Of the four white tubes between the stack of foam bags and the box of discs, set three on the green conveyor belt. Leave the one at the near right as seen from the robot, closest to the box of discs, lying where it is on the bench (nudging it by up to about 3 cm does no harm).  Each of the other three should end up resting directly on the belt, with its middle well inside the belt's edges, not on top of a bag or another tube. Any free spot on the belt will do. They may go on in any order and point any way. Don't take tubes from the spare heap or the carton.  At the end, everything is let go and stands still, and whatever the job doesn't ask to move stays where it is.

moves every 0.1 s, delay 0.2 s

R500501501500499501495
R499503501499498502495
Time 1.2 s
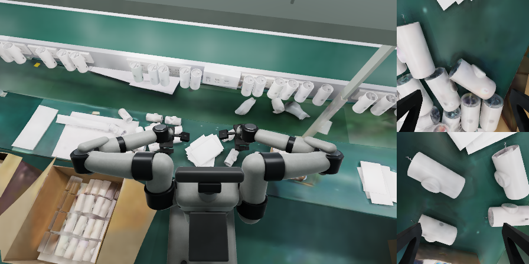C562 R550762374501600506500494600089e605676317 L461763370501600499500499400089e405676318

R498506506499496504500
R499508509499495506500
R499512511497493508500e499498501
R498514514496491510500e498500504
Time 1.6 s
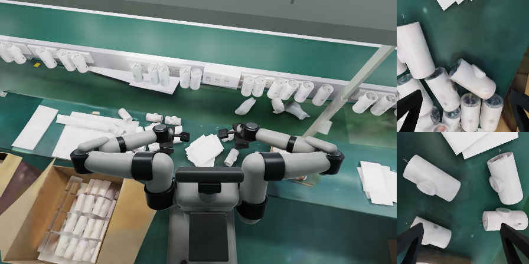C562 R549762376496600507495493600084e605676316 L461763370501600499500499400089e405676318

R496515522497489512500
R491516525496486515500
R492522522492484516500
R491525521490483517500
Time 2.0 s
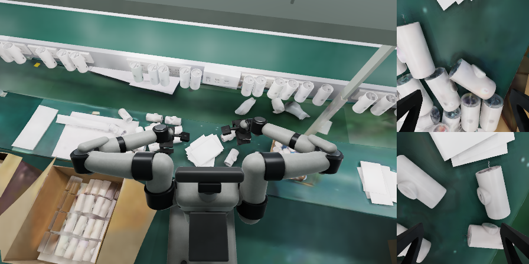C562 R549766385481598503481494598084e605678318 L461763370501600499500499400089e405676318

R489522522490484516500
R487522520490485515500
R488517512492489511500
R489512506494494507500
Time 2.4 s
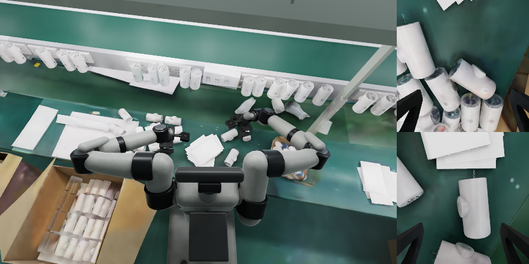C562 R548774396463592486460497591084e602690326 L461763370501600499500499400089e405676318

R491505500497497504500
R495502499
R497501497
R498501498
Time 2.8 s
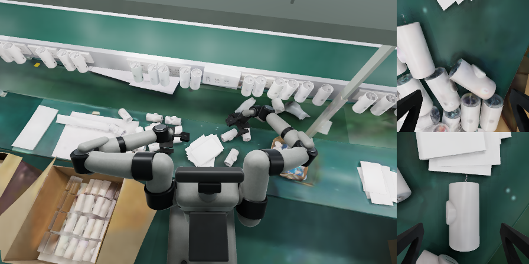C562 R545777399457588478453499588084e597698332 L461763370501600499500499400089e405676318

R497501498
R498501498
R499501498
hold
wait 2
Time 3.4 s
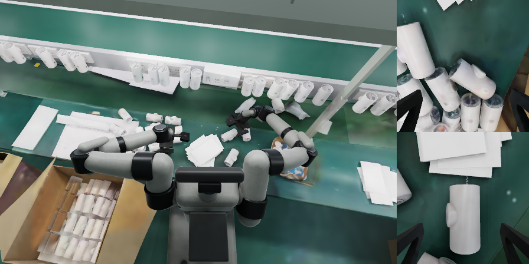C562 R545778398456587478453499588084e597699332 L461763370501600499500499400089e405676318

R498507499
R496513499
R495518499
R495519499
R495519500
R495519501
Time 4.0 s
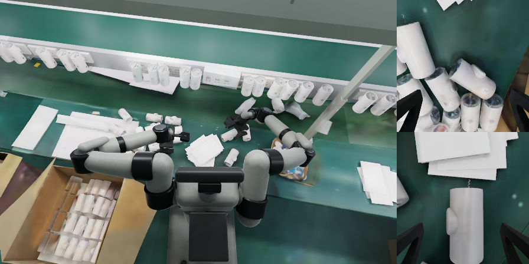C562 R544782397456587476453500588084e596701332 L461763370501600499500499400089e405676318

R496518501
R496516500
R497511501
R497508502
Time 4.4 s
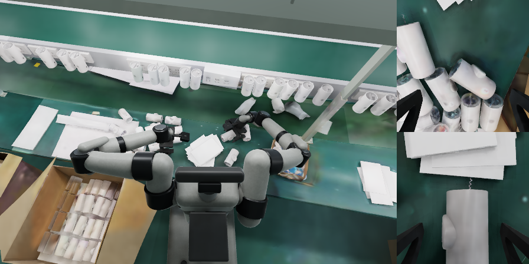C562 R542789397456587476453500588084e594705333 L461763370501600499500499400089e405676318

R499504503501500500460
R499502503501499500460
R500501502501500500461
R500501501501500500481
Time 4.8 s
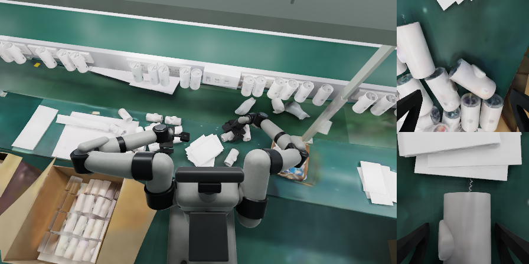C562 R542792397456586476452500588051e593707334 L461763370501600499500499400089e405676318

R500501501501500500483
R500501501501500500483
R500501501501500500483
R501487503
R501472505
R502461507
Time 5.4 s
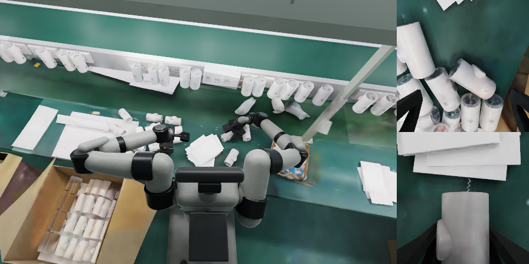C562 R541791397456587476452499587050e594707334 L461763370501600499500499400089e405676318

R505457510
R504473505
R503490502
R502498500
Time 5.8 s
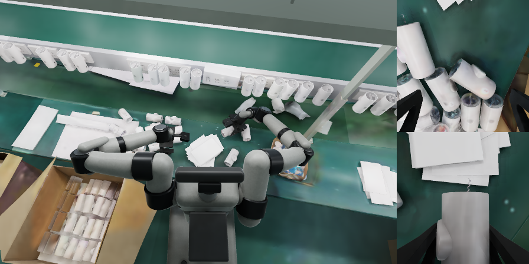C562 R541779399455587477451498587050e596701333 L461763370501600499500499400089e405676318

R502500498
R501499498
R501500498
hold
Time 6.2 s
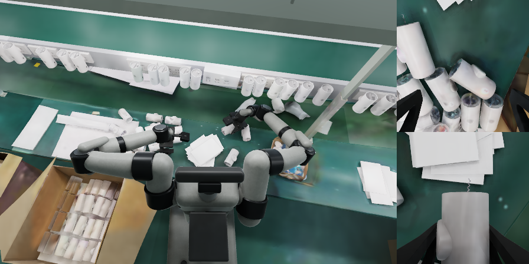C562 R541777400456587478451497587050e596699333 L461763370501600499500499400089e405676318

hold
hold
R495501505500505500490
R489502511500509501490
R474502524501518503490
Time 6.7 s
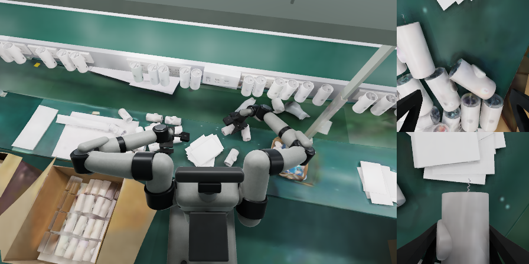C562 R542777400456587477453499588050e596700333 L461763370501600499500499400089e405676318

R462503534500525504490
R456503538500529504490
R455504538501529504490
R457503540502530504490
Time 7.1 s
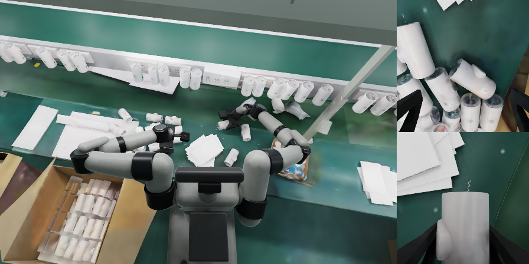C562 R534779410450586490480500598050e592703336 L461763370501600499500499400089e405676318

R456503540502530504490
R456503539502530504490
R455503539502530504490
R456505538502530504490
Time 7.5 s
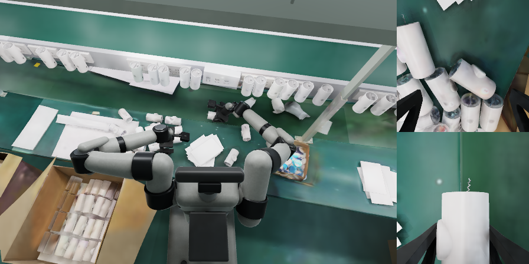C562 R520781426447584514524498597050e582710342 L461763370501600499500499400089e405676318

R456507536502529504490
R462512530501525504490
R467515525501522503490
R480517518502514501490
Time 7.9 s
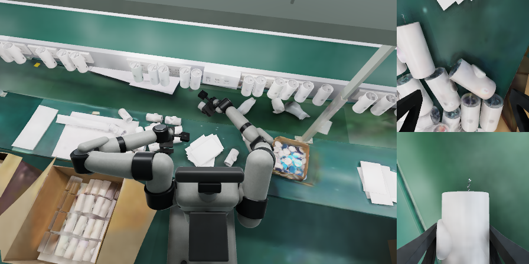C562 R506783442455581538562498578050e564720348 L461763370501600499500499400089e405676318

R486517511501505501490
R492511508
R497507505
R497500504502500500528
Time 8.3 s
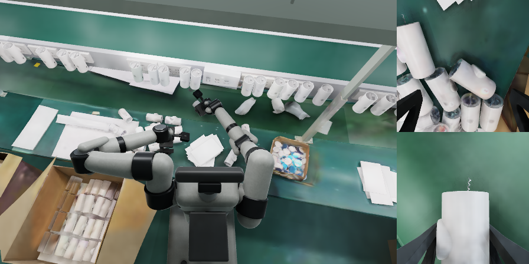C562 R500792447460580544575500567050e549722351 L461763370501600499500499400089e405676318

R497498503502500500528
R497497502502500500523
R498497503502500500505
R499497503
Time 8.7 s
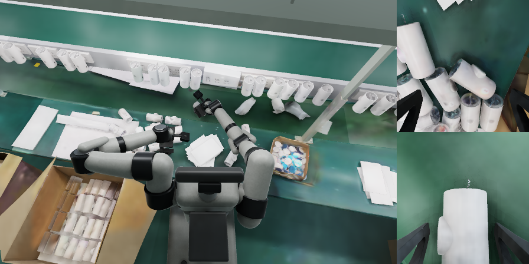C562 R500793448460580545575500566073e548722352 L461763370501600499500499400089e405676318

R499498502
R499499502
hold
hold
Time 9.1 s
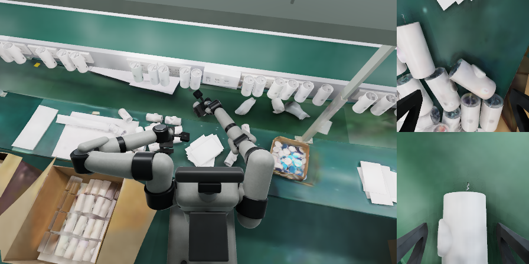C562 R500792448460580546575499566075e548722352 L461763370501600499500499400089e405676318

hold
hold
hold
R500497499500500500512
R501494499500500500512
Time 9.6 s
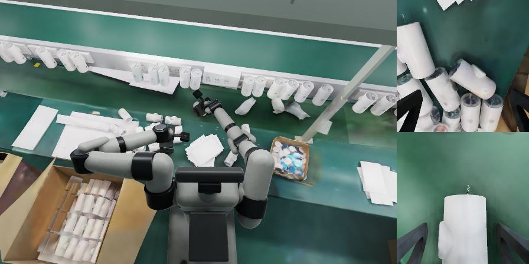C562 R499792449460579546575499566075e548722352 L461763370501600499500499400089e405676318

R502487497500500500508
R506484494
R510479487499497499500
R514478480498493499500
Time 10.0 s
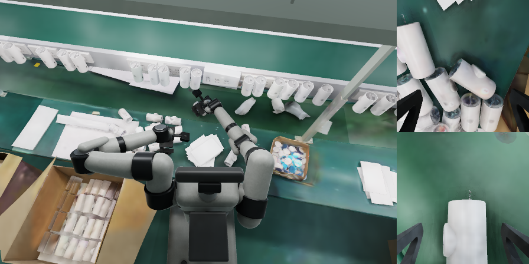C562 R499786448460578547574498567086e552722350 L461763370501600499500499400089e405676318

R523486468498484499500
R529494458497475498500
R536500453497471496489
R537499454498470496489
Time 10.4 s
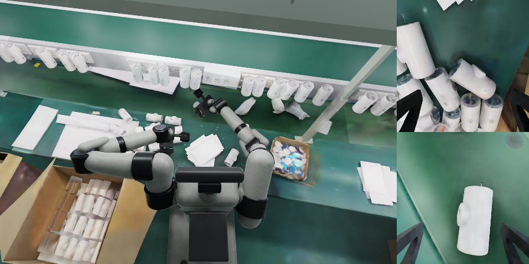C562 R502779438452579539562499579086e564722347 L461763370501600499500499400089e405676318

R535497454499469497492
R536498453499469497500
R536499453499470496500
R535499452500469496500
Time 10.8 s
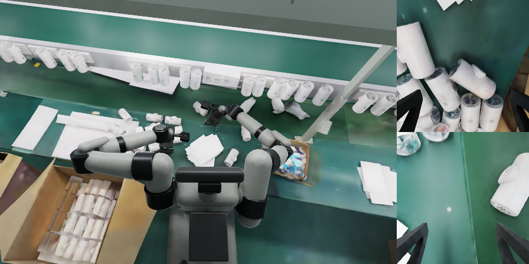C562 R512779419443581514522499597075e584713340 L461763370501600499500499400089e405676318

R533498452500469496500
R534499451499469496500
R534498452500469496500
R533498451500469497500
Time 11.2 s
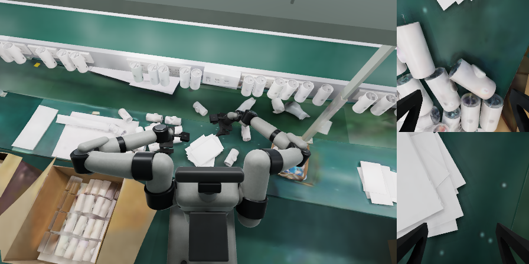C562 R523779400445583489478498598075e595704333 L461763370501600499500499400089e405676318

R533498451500469497500
R533499451500469496500
R531499455501471496500
R528498458501473497500
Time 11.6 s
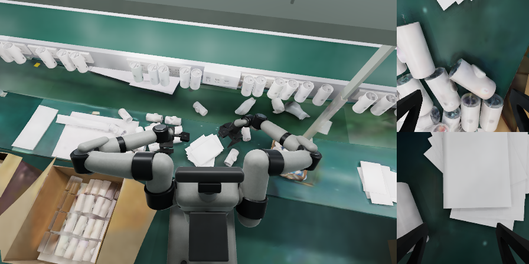C562 R534778380457585469438498578075e601698327 L461763370501600499500499400089e405676318

R521498470500481498500
R516499481500489498500
R509499492500495498500
R505500495
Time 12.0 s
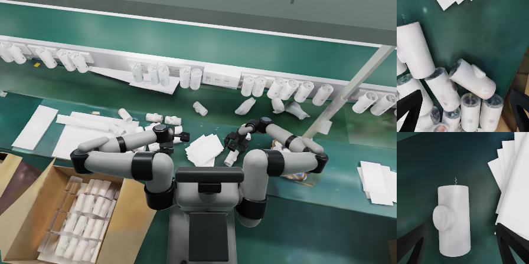C562 R543778366471586459416498555075e603694323 L461763370501600499500499400089e405676318

R503499498
R503499498
R503499498
R503499498
R502500499
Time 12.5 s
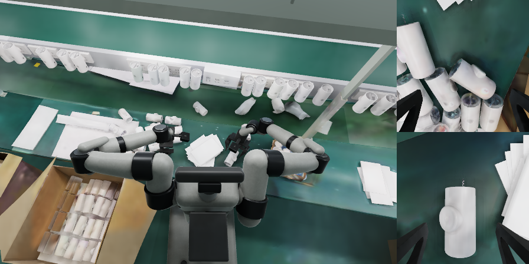C562 R544778365472587458415498553075e604693323 L461763370501600499500499400089e405676318

hold
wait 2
R501506499500500500509
R501513498500500500509
R498517498500500501506
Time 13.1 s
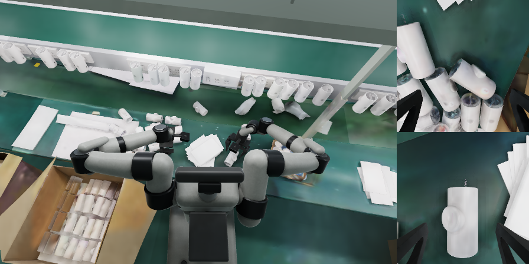C562 R545778364474587458415499552076e604693323 L461763370501600499500499400089e405676318

R496520497
R494519498
R494518498
R494517498
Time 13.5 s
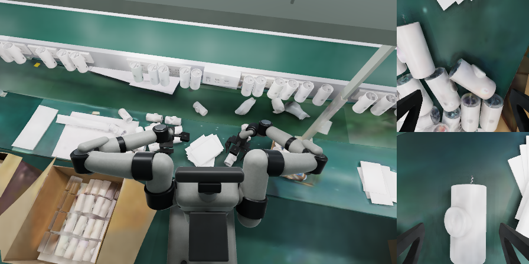C562 R546784363475587458414501551082e603696323 L461763370501600499500499400089e405676318

R494516499
R495512500
R495508500
R495503501500501501460
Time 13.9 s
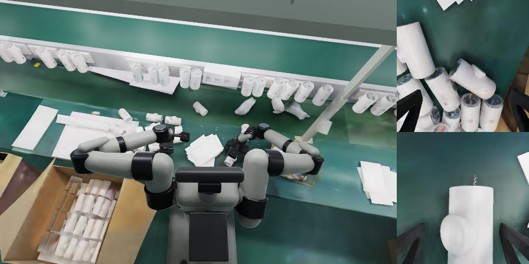C562 R545790362475587457414501551082e602700324 L461763370501600499500499400089e405676318

R496502501500501501460
R496501502501501501462
R498501502501501501482
R498501502501501501483
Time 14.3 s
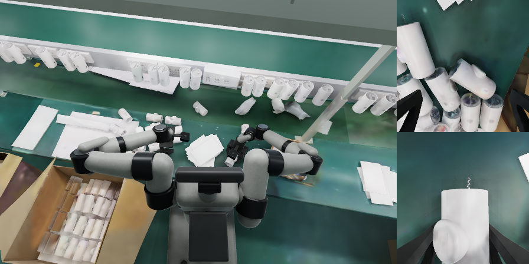C562 R544791362475587457414500551050e602701324 L461763370501600499500499400089e405676318

R498501503500501501483
R498487504
R498473505
R499461507
R505458510
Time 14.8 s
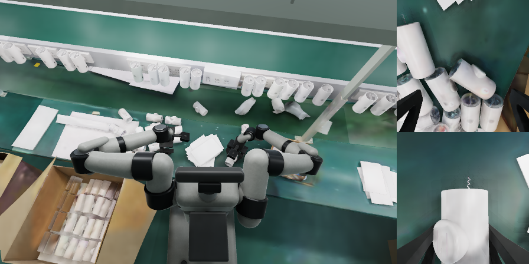C562 R543790362474586457414499551050e602700324 L461763370501600499500499400089e405676318

R505474506
R503490503
hold
hold
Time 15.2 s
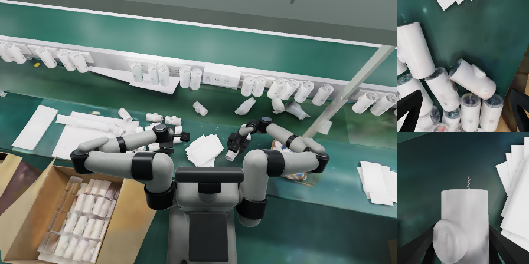C562 R544777365474587458414498551050e603693323 L461763370501600499500499400089e405676318

hold
hold
hold
hold
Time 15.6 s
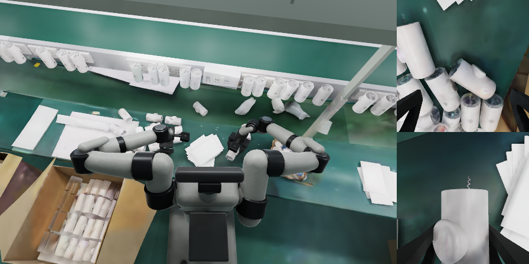C562 R544777365474587458414499551050e603692323 L461763370501600499500499400089e405676318

hold
R498501508500505500490
R496501517500510500490
R491502534501520500490
R485502550502528501490
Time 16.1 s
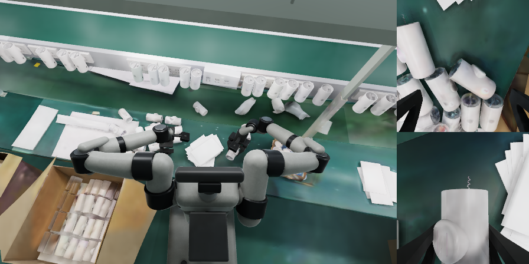C562 R544777366473587458416501555050e603693323 L461763370501600499500499400089e405676318

R482503557502532502490
R482503556502532502490
R482504556501532501490
R482503557501532501490
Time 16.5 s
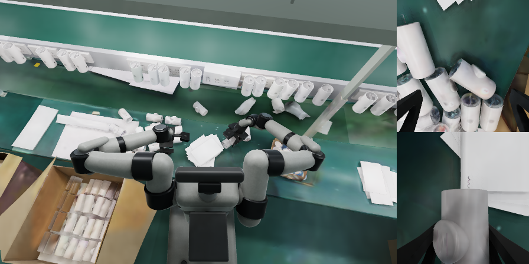C562 R541779384460587472444501583050e601696327 L461763370501600499500499400089e405676318

R481502558502533501490
R481502558502532501490
R481502558502532501490
R481502557502532501490
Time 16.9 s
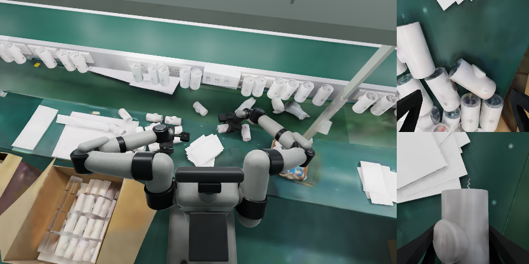C562 R536781406452587493488501599050e595702333 L461763370501600499500499400089e405676318

R480503555502532501490
R480505555502531501490
R482511547502528501490
R483516539501525501490
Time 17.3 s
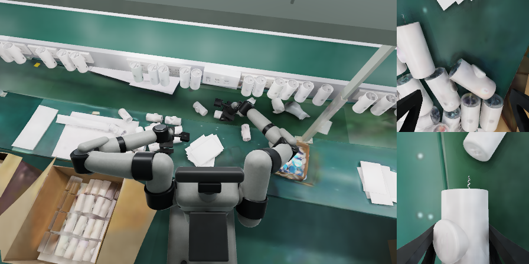C562 R531783432456587520539499592050e582710343 L461763370501600499500499400089e405676318

R488521526501516501490
R492521517501509500490
R495515511501503500490
R498509508
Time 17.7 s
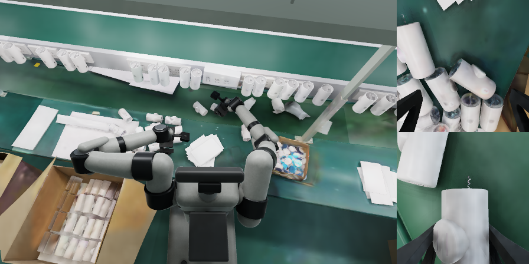C562 R528790442461587530560500580050e569716348 L461763370501600499500499400089e405676318

R496502506502500501528
R497498504502500501528
R498497503502499500523
R499499503502500500506
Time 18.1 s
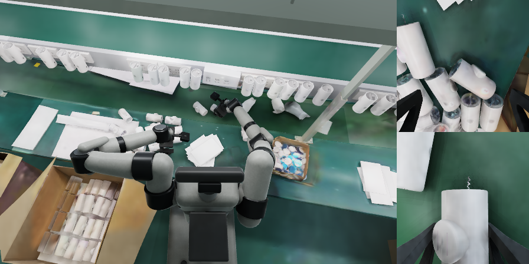C562 R528794444461587531562500578062e565717350 L461763370501600499500499400089e405676318

R499499503
R499499502
R500498503
R500498503
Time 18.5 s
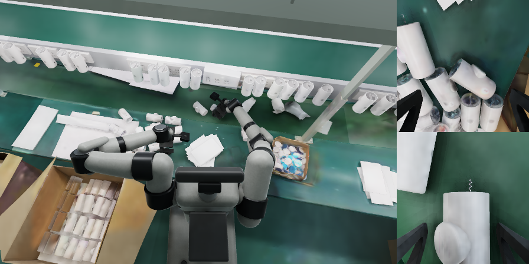C562 R527794444461587531562500578076e565717350 L461763370501600499500499400089e405676318

hold
hold
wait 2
R501497499500500500512
R501493499500500500512
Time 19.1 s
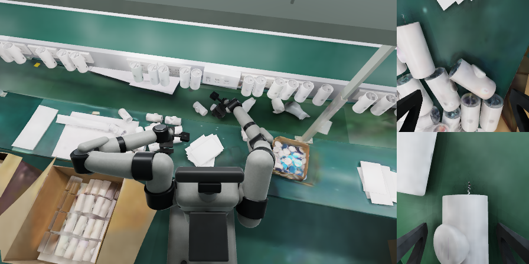C562 R527793444461586532562499578076e565718349 L461763370501600499500499400089e405676318

R502484497500500500508
R504479494
R512471489498504500500
R520467484497509500500
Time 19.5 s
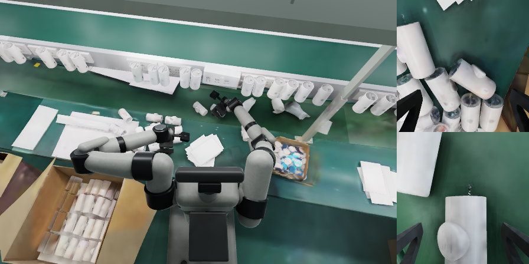C562 R527789444460586533562499579087e568717348 L461763370501600499500499400089e405676318

R533477471496517502500
R542488461495524504500
R551506448492527505500
R550513443491527506500
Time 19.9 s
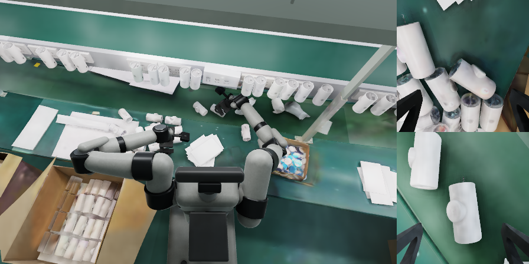C562 R534774438463584539574502567087e579718341 L461763370501600499500499400089e405676318

R546512443492527507500
R542510443493526508500
R533511447495523508500
R526509453496521508500
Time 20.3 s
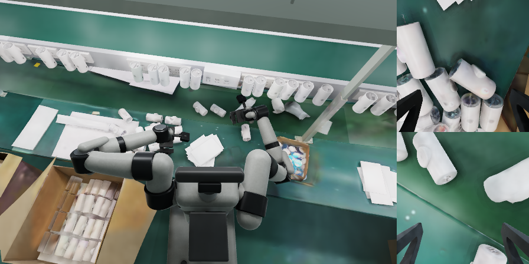C562 R557773419473584547594512531087e585736322 L461763370501600499500499400089e405676318

R515506467497515507500
R509503478498509506500
R500502489499503503500
R501500495
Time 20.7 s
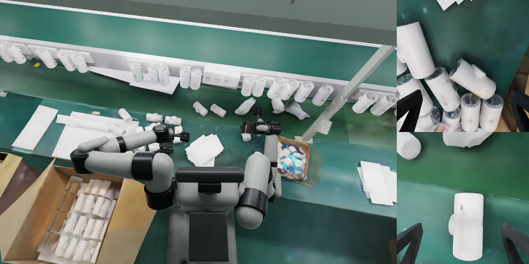C562 R568776404480584550598522504087e574751308 L461763370501600499500499400089e405676318

R496501498
R497500499
R497500499
R497500499
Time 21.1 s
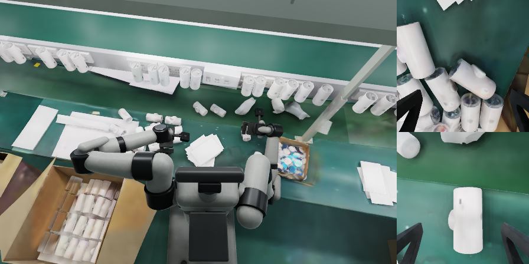C562 R569775402480583551597523501087e573752306 L461763370501600499500499400089e405676318

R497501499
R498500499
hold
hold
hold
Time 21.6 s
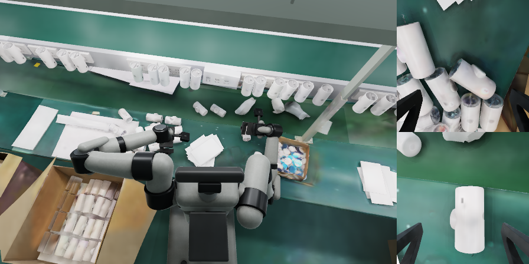C562 R568775402479584551597523502087e573752306 L461763370501600499500499400089e405676318

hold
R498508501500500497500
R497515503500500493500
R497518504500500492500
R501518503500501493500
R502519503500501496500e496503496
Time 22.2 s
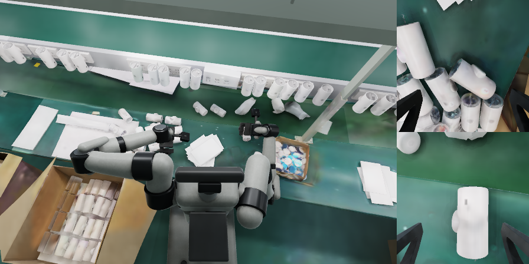C562 R566779403484585550599517503087e573752306 L461763370501600499500499400089e405676318

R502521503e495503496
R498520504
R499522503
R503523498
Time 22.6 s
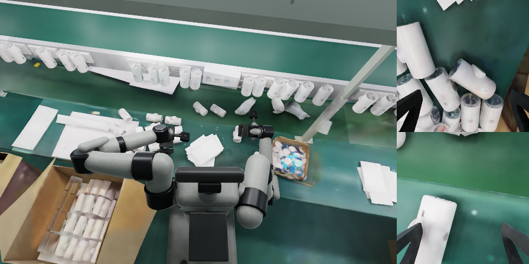C562 R567784405488585552599513503087e573752305 L461763370501600499500499400089e405676318

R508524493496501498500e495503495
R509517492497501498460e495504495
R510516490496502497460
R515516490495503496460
